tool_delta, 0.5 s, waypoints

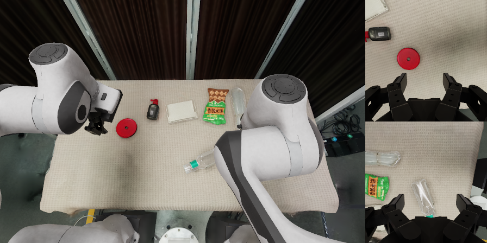R 197 614 184, 10 100 0, 9 -1 -100, 85. L -262 625 270, -1 100 -1, -22 -1 -98, 60. Camera 876, -1 92 40, 100 1 0

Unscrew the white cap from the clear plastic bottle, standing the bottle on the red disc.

R339502623509529461500 L424406670502502547501
